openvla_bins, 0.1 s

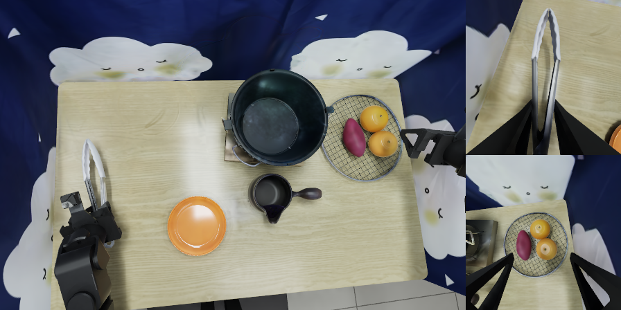R 442 -47 619, -14 -44 89, 98 5 18, 92. L -314 126 628, -24 -43 87, 95 -27 13, 32. Camera 733, 10 -15 -98

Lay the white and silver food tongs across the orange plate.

128 128 128 128 128 128 238 128 128 128 128 128 128 37
